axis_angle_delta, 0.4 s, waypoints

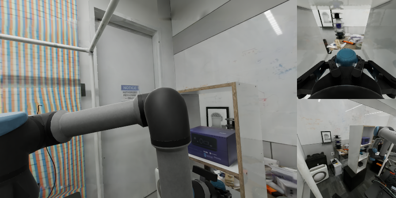R 702 -161 -160, 93 4 -38, 4 -100 0, 63. Camera 142 -458 254, 57 82 3, 82 -57 -7

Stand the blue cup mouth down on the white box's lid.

position: 0.0 0.0 -0.8; rotation: 0.08 -0.25 0.97 0.1; gripper: 2.3
